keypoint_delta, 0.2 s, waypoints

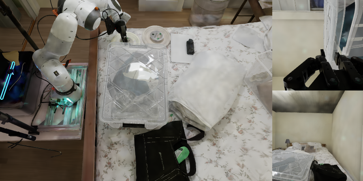R -72 896 811, 27 2 -96, -2 100 1, 25. Camera 1196, 0 89 45, 100 0 0

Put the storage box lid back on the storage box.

R494509525495517497496508501
